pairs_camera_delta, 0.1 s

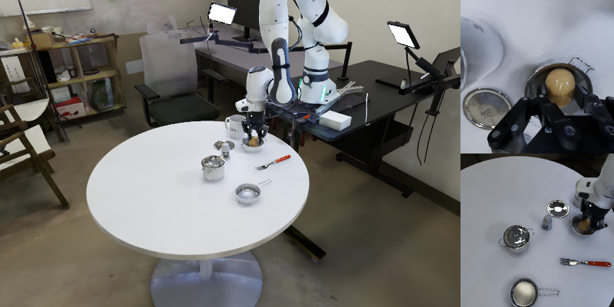R 113 -59 1505, 0 84 54, 85 28 -45, 44. Camera 799, 0 -84 -54

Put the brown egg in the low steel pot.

position x=-4 y=+5 z=+3 rotation rx=+0.1 ry=-1.2 rz=-0.8 grip=-40
